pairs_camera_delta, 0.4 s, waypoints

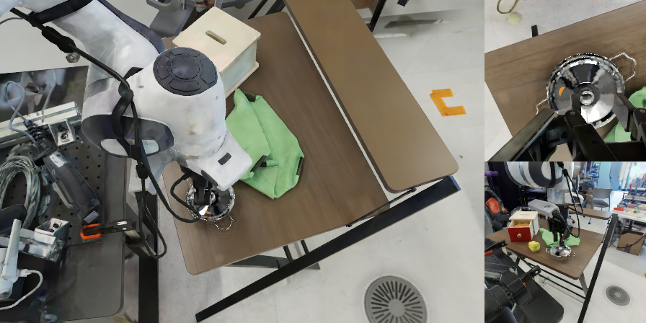R -73 49 720, -3 44 90, -3 -90 44, 40. Camera 749, 1 -45 -89

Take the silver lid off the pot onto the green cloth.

position x=+8 y=+2 z=-4 rotation rx=-0.2 ry=+0.4 rz=-0.8
